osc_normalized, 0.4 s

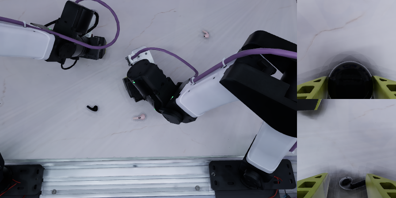R 278 -29 21, 70 34 -62, 43 -90 -1, 43. L 390 111 16, 57 -12 -81, -21 -98 0, 50. Camera -98 -51 706, 41 -1 -91, -2 -100 0

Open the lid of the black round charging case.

[-0.001, -0.002, -0.002, 0.000, 0.000, 0.000, 0.08, 0.000, 0.000, 0.000, 0.000, 0.000, 0.000, 0.82]
